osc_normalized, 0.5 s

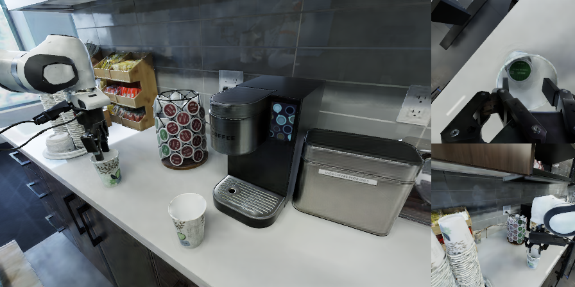R 422 113 123, 0 0 -100, 72 69 0, 52. Camera 172 -549 463, 70 54 -47, 60 -80 -3

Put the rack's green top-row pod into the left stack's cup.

[0.324, -0.095, 0.267, -0.261, -0.413, 0.030, -0.79]
